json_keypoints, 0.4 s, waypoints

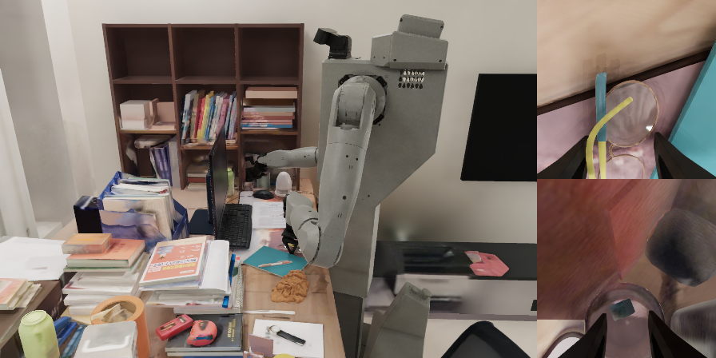R 705 -534 63, 61 -36 -70, -52 -85 -1, 32. L 239 38 16, -1 -5 -100, -5 100 -5, 49. Camera -221 1412 849, 36 -87 -34, -92 -38 0
{"right": {"points": [631.5, -490.3, 147.1, 718.6, -511.8, 63.2, 691.3, -556.4, 62.6]}, "left": {"points": [240.2, 43.8, 135.5, 237.6, 72.4, 14.0, 241.2, 3.7, 17.3]}}

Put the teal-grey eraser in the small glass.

{"right": {"points": [630.4, -491.4, 146.0, 717.4, -513.0, 62.0, 689.8, -557.9, 61.5]}, "left": {"points": [243.6, 41.6, 135.3, 242.2, 60.0, 13.3, 245.4, 3.3, 18.0]}}
